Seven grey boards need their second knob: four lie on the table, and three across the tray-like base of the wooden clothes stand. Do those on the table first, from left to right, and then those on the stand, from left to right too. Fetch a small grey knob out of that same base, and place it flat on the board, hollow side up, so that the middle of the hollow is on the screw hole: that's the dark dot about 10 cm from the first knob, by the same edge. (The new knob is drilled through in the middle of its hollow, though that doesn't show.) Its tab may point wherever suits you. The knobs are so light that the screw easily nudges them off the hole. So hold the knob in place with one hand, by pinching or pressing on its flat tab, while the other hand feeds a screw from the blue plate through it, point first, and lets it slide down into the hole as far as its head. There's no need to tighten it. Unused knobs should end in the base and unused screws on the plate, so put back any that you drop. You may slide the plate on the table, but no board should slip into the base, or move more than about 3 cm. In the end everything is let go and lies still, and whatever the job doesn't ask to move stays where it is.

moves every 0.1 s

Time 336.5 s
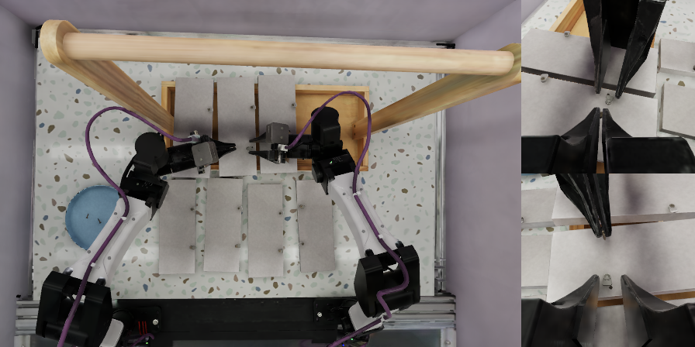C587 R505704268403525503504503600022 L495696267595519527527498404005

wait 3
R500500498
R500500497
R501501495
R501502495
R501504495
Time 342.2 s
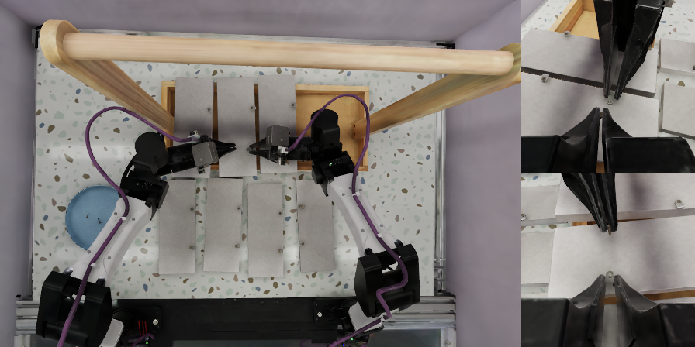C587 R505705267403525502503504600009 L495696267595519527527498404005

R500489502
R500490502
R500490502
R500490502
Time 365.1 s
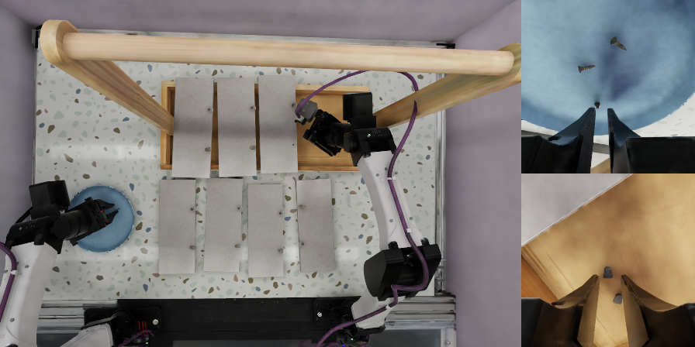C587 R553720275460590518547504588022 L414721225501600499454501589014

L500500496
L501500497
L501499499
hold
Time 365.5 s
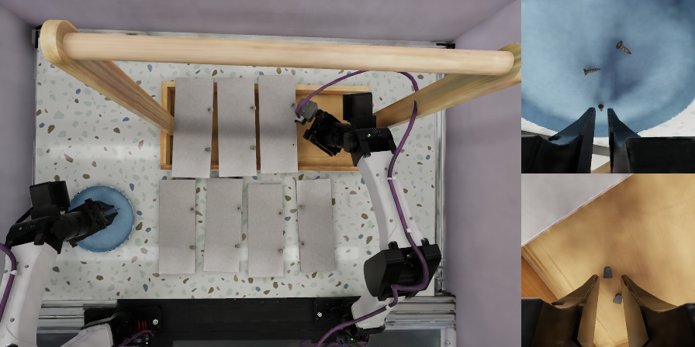C587 R553720275460590518547504588022 L414721224500600497454502589014

hold
L501499502
L501499502
L501499502
L500499502
L500499502
L500499502
L500500502
R500500499
R500502499 L499501501
R499503498 L499503500
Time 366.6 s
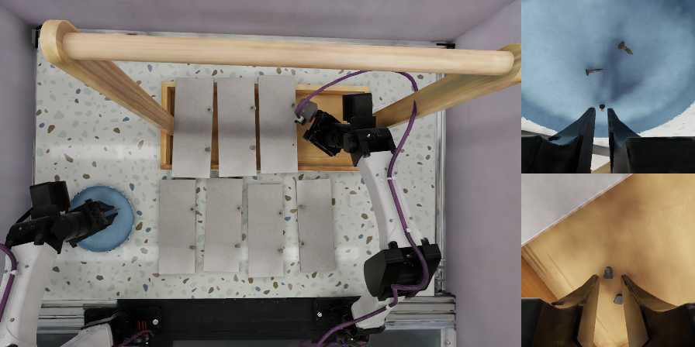C587 R553721275460590517547504588022 L414721224500600497454503589014

R499503498 L499504500
R499503500 L499506500
R500502501 L499507500
R499502502 L499509499
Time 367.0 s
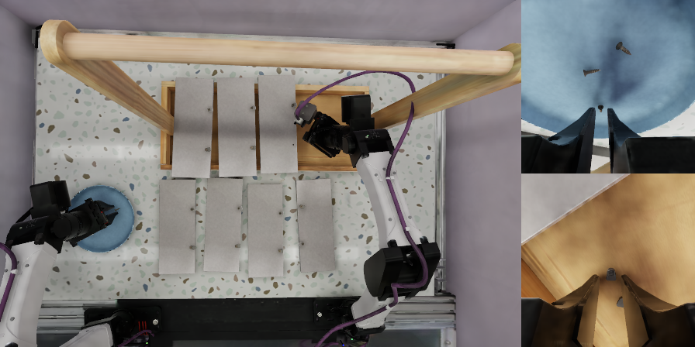C587 R553723274460590517547505588022 L414722224500600498454502589014

R500501502 L500508498
R500502502 L500508497
R499502501 L500507497
R499502501 L500506498
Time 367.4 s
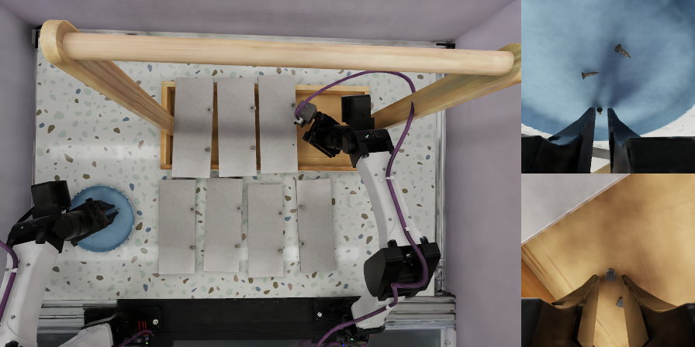C587 R553723274460590517547504588022 L414722224500600498454502589014

R499502501 L500506497
R500502501 L500505497
R500502501 L500504497
R500502501 L500502499
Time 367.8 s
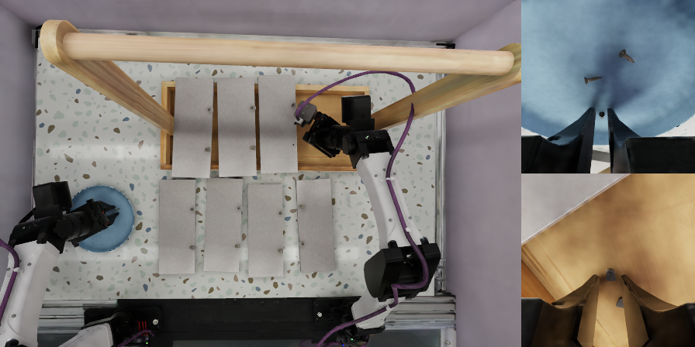C587 R553723274460590518547504588022 L414724224500600497453502588014

R500502501
R500502501
hold
R500502499
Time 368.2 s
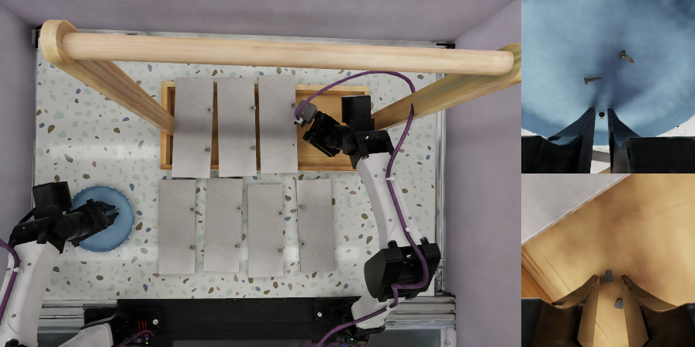C587 R553723275459589519547503588022 L414724224500600497453502588014

R500502499
R500502498
R500502498
R500502499
L500500500
R500501499499499500485 L500500500500500500485
R500501499499499500485 L500500500500500500485
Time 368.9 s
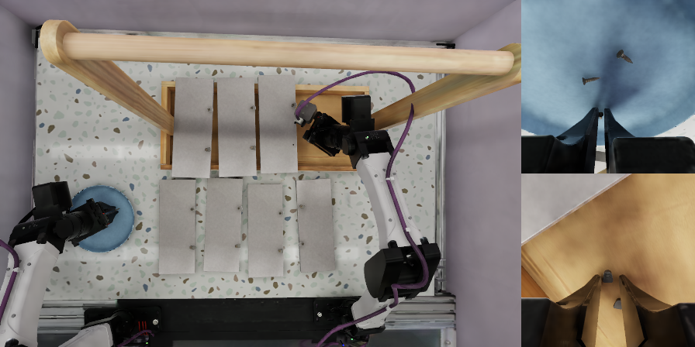C587 R553723275459589519547502588014 L414724224500600498454502589006

R500501499499499500489 L500500499500500500492
R500501498
R500501498
R500501498
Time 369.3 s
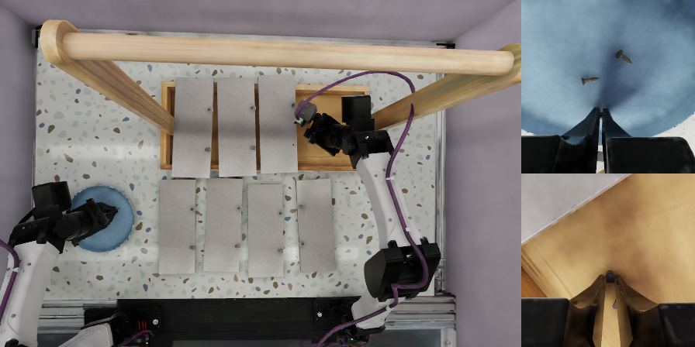C587 R553723276459589519546502589009 L414724224500600498454502589005

R500501498
hold
hold
hold
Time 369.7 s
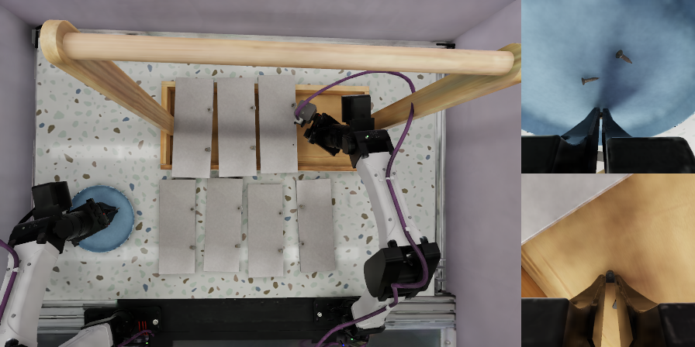C587 R553723276459589519546502589009 L414724224500600498454502589005

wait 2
L500499499
L500498499
R499499500 L500496499
L501494499
R499498500 L501486498
R500497500 L501478497
R499495500 L503466497501502500496
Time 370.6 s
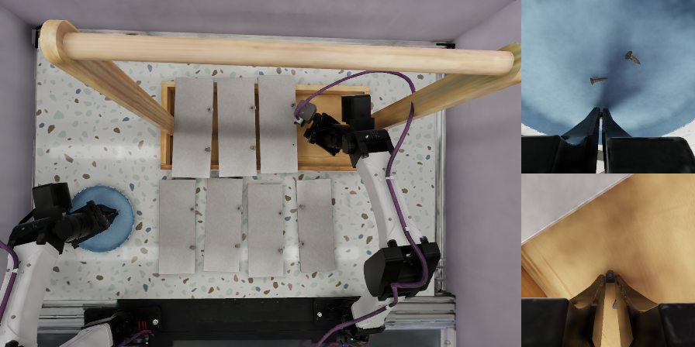C587 R553723276459590518546502589009 L414723222501600495454505589005

R499492500 L505454501505504500496
R499488500 L510444506510508500496
R499484500 L514439507514511500496
R498477501 L523442508517517499496
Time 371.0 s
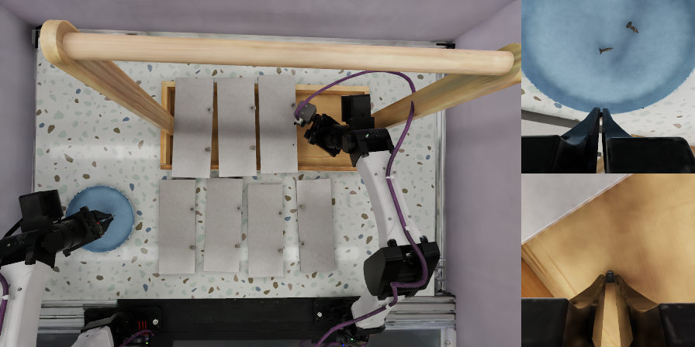C587 R553723274460590515546505589009 L416711220500600502459498591005

R497472503 L529446509520521498496
R496465506504501501500 L535453513523527498496
R496461507504501501500 L537458517526531498496
R495458506504501501500 L539463521527534498496
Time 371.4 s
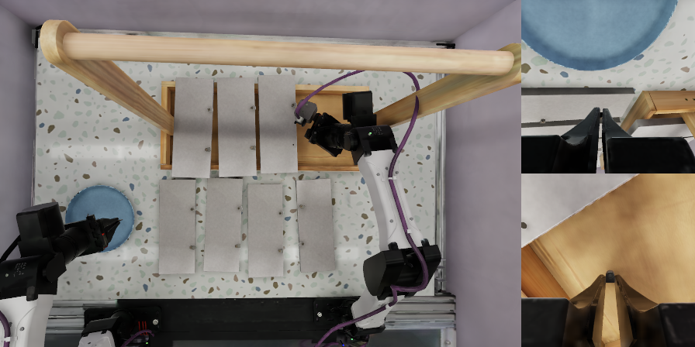C587 R553718274460591514546507589009 L425699221504598519482482597005

R495455506505501501500 L539468524527535498496
R495456504504501501500 L538471528528536499496
R496457502504501501500 L539472531529537500496
R496456503504501501500 L539471532530538500496
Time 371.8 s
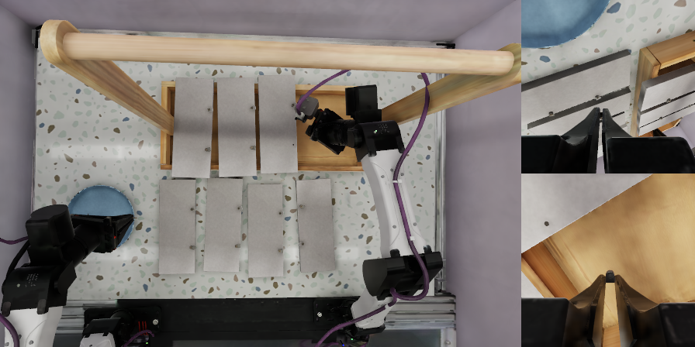C587 R552710275460590514545506589009 L435695224515593534513464592005

R496459503504502501500 L539469534532538501496
R495461502504501501500 L539469534533538501496
R494466500503501501500 L540469535533538501496
R492471499 L541470535533538502496
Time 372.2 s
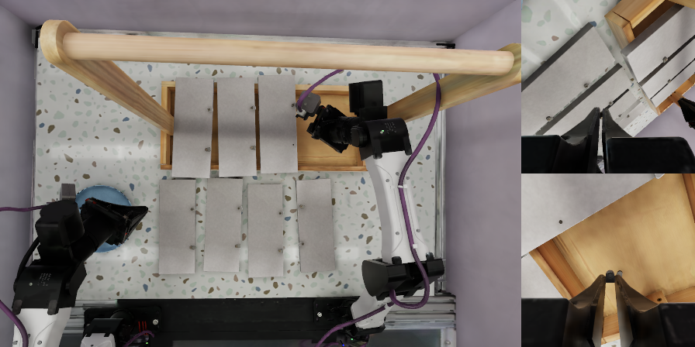C587 R551702275459590515544505589009 L444691230528584546543446573005

R490474498503500501500 L542472535533538502496
R488478498503499501500 L543471536535538502496
R486480497503499501500 L543469538537538502496
R485480498504499501500 L544466539539537502496
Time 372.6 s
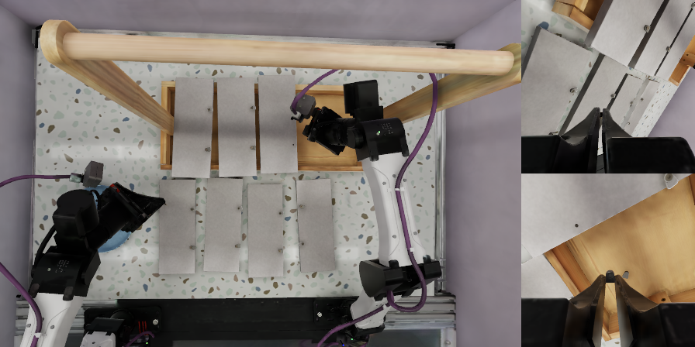C587 R547700273459590512542507591009 L454691236542575550564436542005

R484481499504498501500 L545465540540537502496
R483481499505498501500 L547462541541537501496
R484480499505498501500 L548460542543537501496
R484482499505498501500 L550459542544536500496
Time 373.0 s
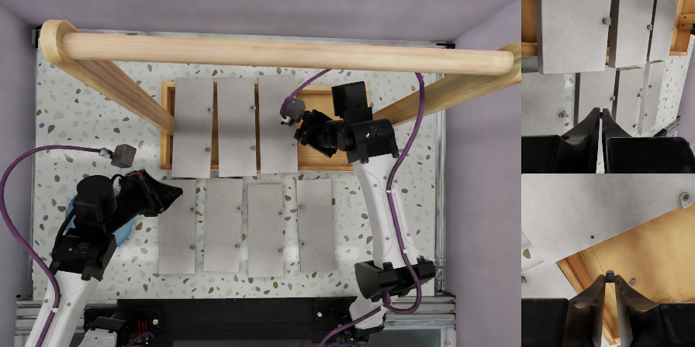C587 R543700271459591510538508592009 L464692242557565551574433503005

R484482499505498501500 L551459540545535500496
R485483499506498501500 L552460539545535499496
R486485499506498501500 L553460539546535498496
R488487500506499501500 L554462538547534498496
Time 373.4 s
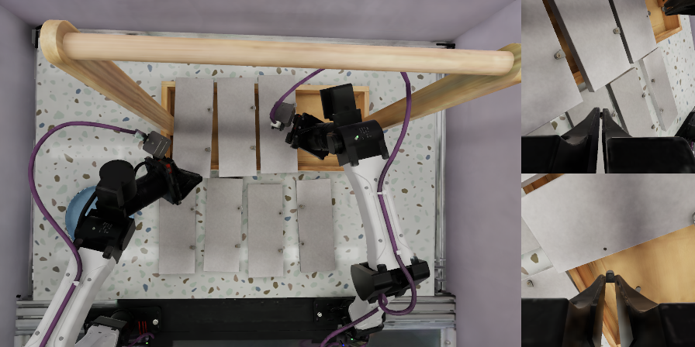C587 R538700270458591507534508594009 L476692250571552547570439463005

R490489501506500501500 L555463537547534497496
R493489503506500502500 L557465535548533496496
R495489504507501502500 L559465535548533496496
R497489506507501502500 L560469535547532495496
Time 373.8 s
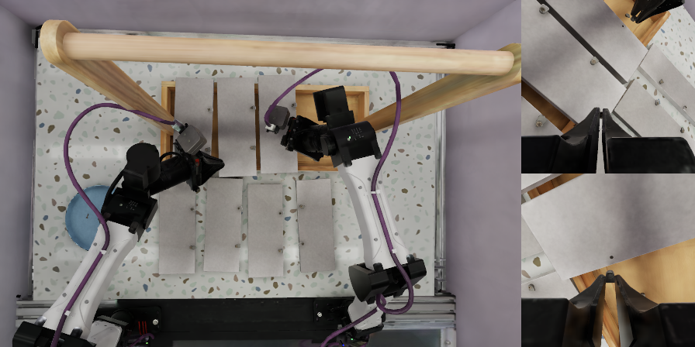C587 R536703268459591506533509594009 L490693259583540538554456428005

R497490506507502502500 L561472534546531494496
R497487507508502502500 L557477531543528494496
R497489507508502502500 L552482527539525493496
R497488507508502502500 L544484523533520493496
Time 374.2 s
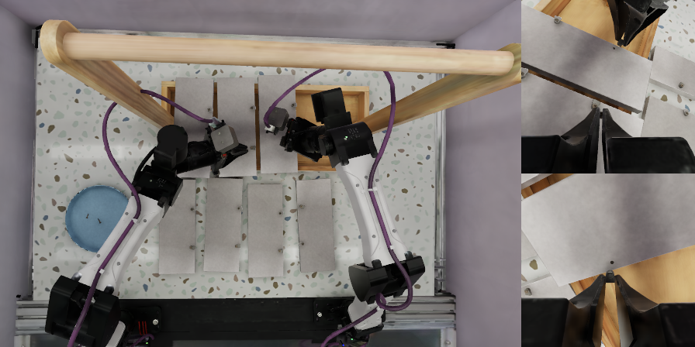C587 R536706268459591505533510594009 L503698267591531527534478409005

R497485508508502502500 L539483520528517493496
R497483508508502502500 L530482515523513493496
R497484508508501502500 L525479511519510493496
R497485507508501502500 L520476507516507493496
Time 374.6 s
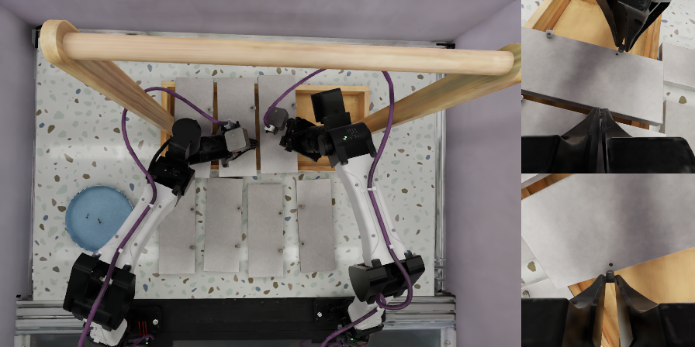C587 R536707269459591506533509594009 L509703270594527522526488404005

R497485507508501502500 L517474506514506493496
R497485507507501502500 L516473506512505494496
R497485506507501502500 L515474505511505494496
R497485507507501502500 L514475505510505494496
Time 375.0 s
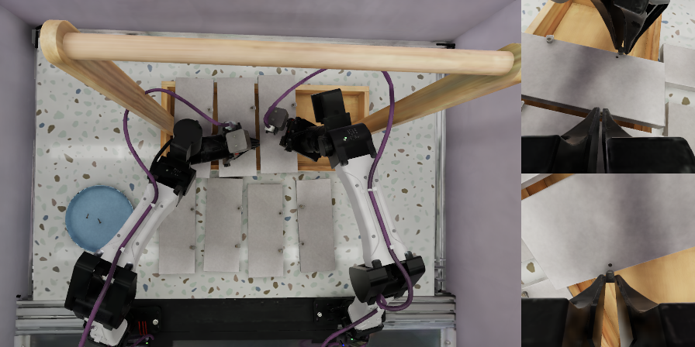C587 R536707269458591507533508594009 L510702270594526522525491404005

R498486506506501502500 L514475505510505494496
R498486505505501501500 L514475505510505494496
R499487503504501501500 L513474505510505494496
R500489500 L512475504509504495496
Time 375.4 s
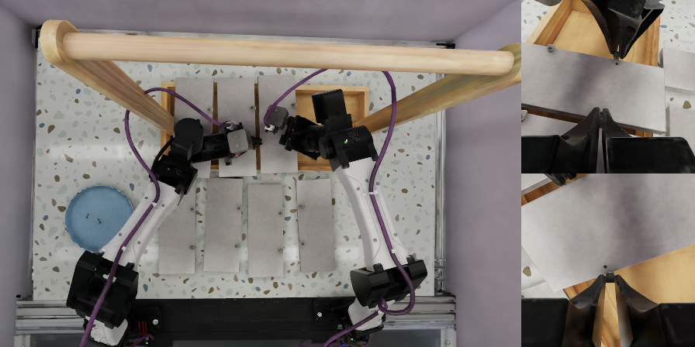C587 R535705271457590511533504594009 L512700271595523521523494403005

R501493499 L508481503507503496496
R501499499 L504490501504501498496
R501503499 L500497501
R501504499
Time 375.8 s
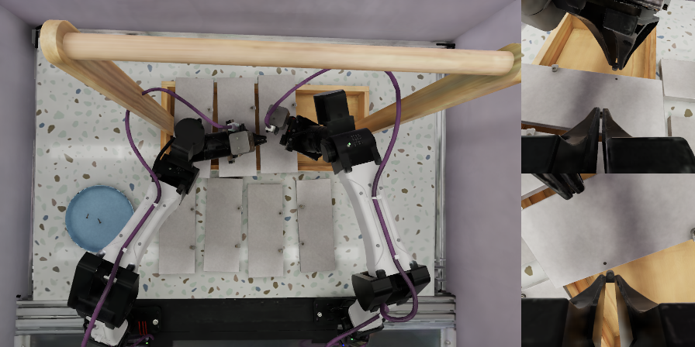C587 R535702271457589513534502594009 L514696272596519520520499402005

R501504499 L499502500
R501504499 L499502500
R501504499 L499502500
R501504499 L499502500
R501504499 L499502500
R501504499 L499502500
R501503500 L499502500
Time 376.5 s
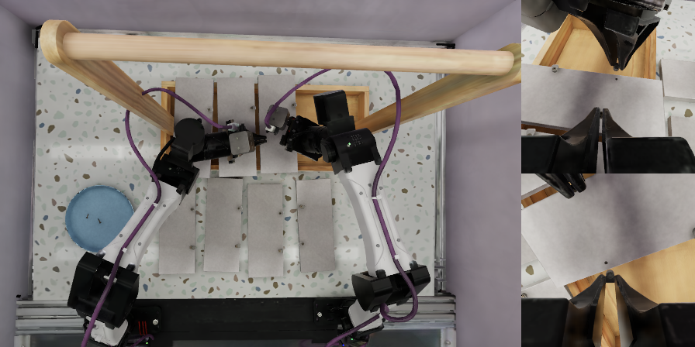C587 R535702270457589513534503594009 L514696272596519520520499402005

R501503500 L499502500
R500503500 L499502500
R500503501 L499502500
R500503501 L499502500
R499503501500501500500 L499502500
R498502501500502500500 L499502500
R496501500500504500500 L499502499
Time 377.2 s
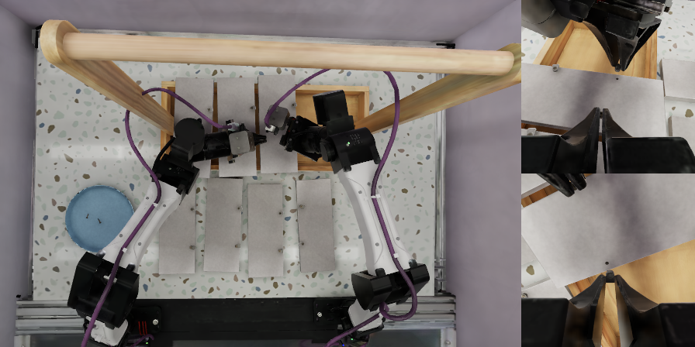C587 R535703270457590512535504594009 L514696272596519520521499402005

R493501500500505500500
R491501500501505500500
R490502500501506500500
R491502500501506500500
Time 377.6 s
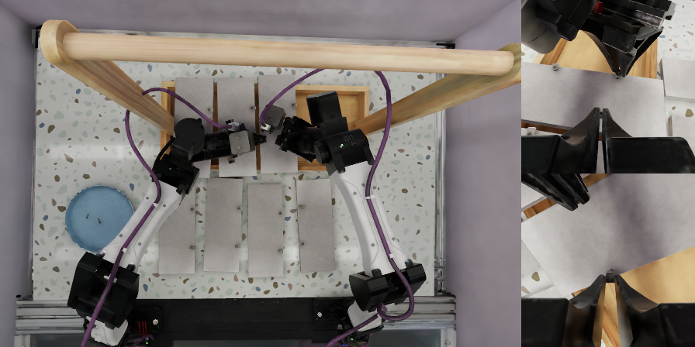C587 R533704269458590513538505592009 L513696272596519520521499402005

R492499501502507500500
R493498501502506500500
R494497501503506501500
R496496502503504501500
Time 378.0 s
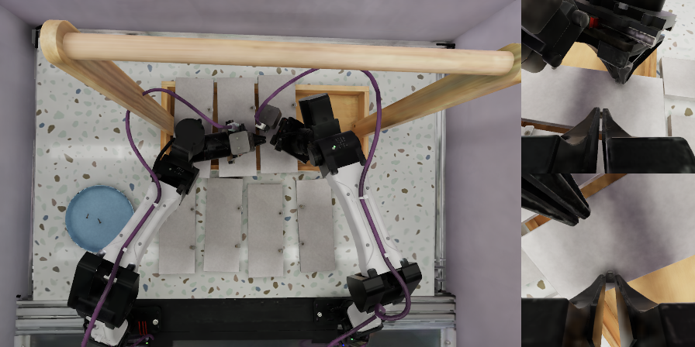C587 R531706269460591513543506590009 L513697272596519520521498402005

R498495502503503501500
R499493503504502501500
R499494503504501501500
R499496502504501501500
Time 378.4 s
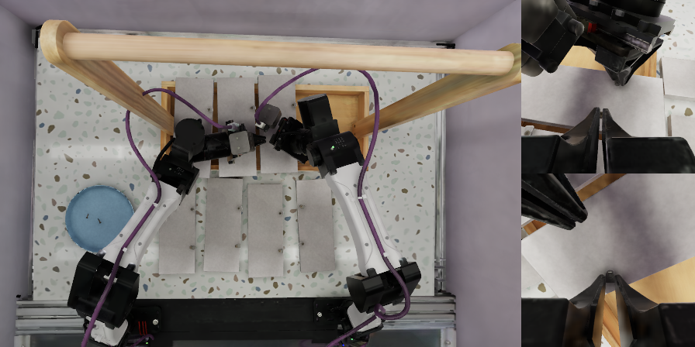C587 R531707269460590514545506589009 L513697271596519520521498402005

R499498502504500501500
R499499502504500501500 L500498500
R499500502503500501500
R499500502
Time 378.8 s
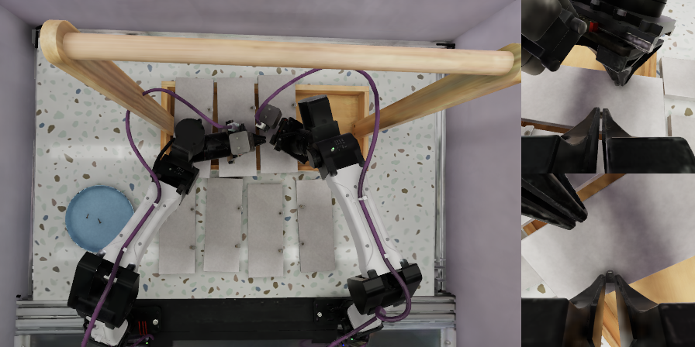C587 R531707269460590515545505589009 L513697271596519520521498402005

R499500502
hold
hold
R499500502502500500514
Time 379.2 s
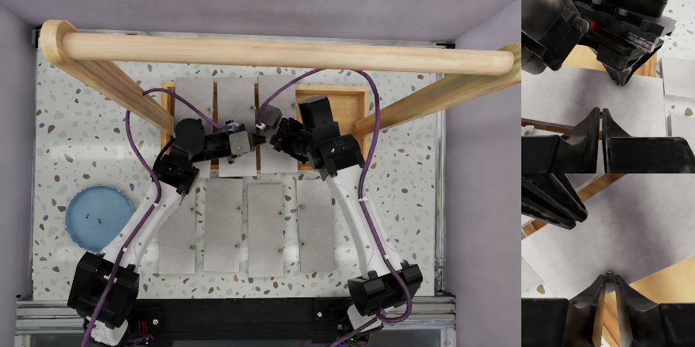C587 R531707269459590516545504589010 L513697271596519520521498402005

R499500502502500500514
R499500501501500500512
hold
hold
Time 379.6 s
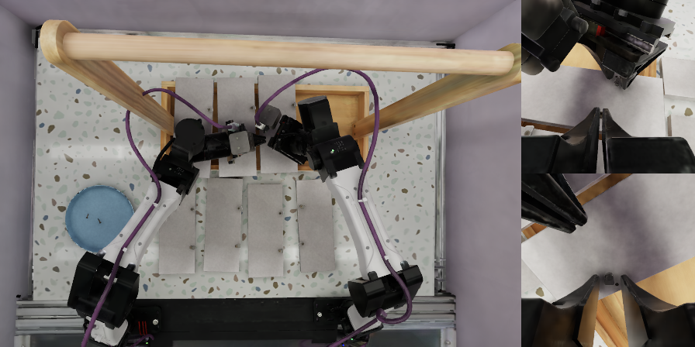C587 R530707270459589517545503589022 L513697271596519520521498402005

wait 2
R501499499
R501497499
R502493499
R501488499
R502480499502500503500
R503471500503500507500
R502466500510498519500
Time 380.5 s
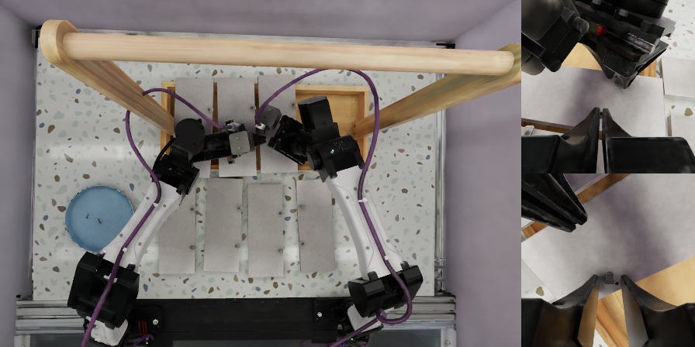C587 R530707269458589517545504589022 L513697271596519520521498402005

R501461499515497531500
R502463500520496540500
R497462510525495545500
R489466517526494540500
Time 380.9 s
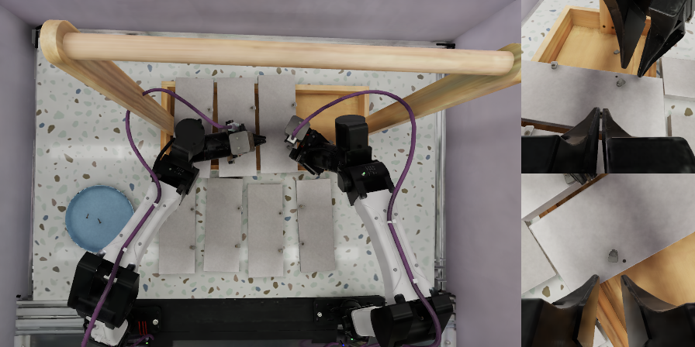C587 R535705265436572527546508588022 L513697271596519520521498402005

R484470516523493535500
R483469516520493528500
R487468513518494524500
R491470510515495521500
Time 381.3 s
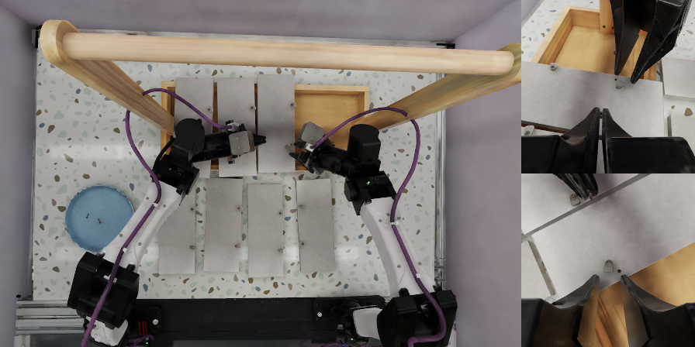C587 R532706267421551534542507590022 L513697271596519520521498402005

R494472507514495519500
R495474506512495518500
R496476505512495517500
R497479505510496515500
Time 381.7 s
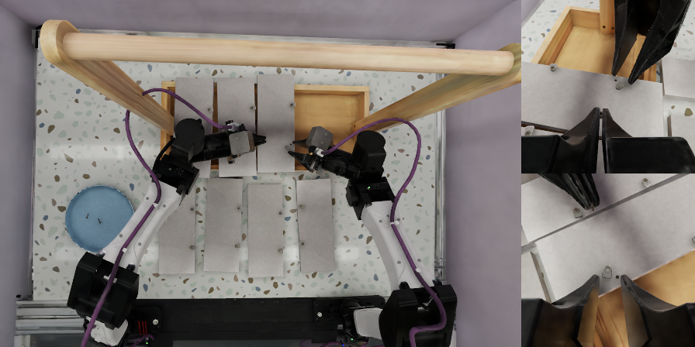C587 R532704268414537536541505591022 L513696271596519520521498402005

R498484504509496513500
R498490504507496510500
R499497503505496508500
R500501502503497506500
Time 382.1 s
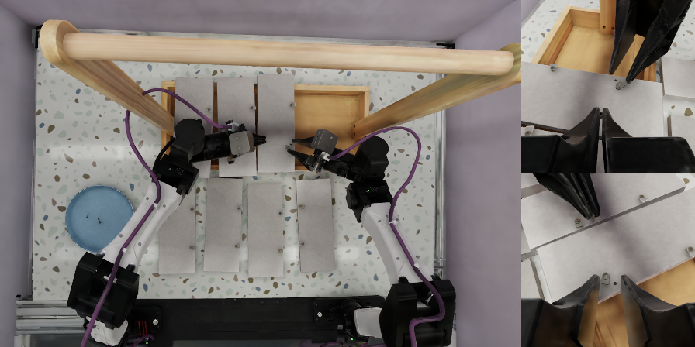C587 R531703269412528537540502592022 L513696271596519520521498402005

R500502501502497504500
R501499501501498503500
R501496502501497503500
R501497501501498503500
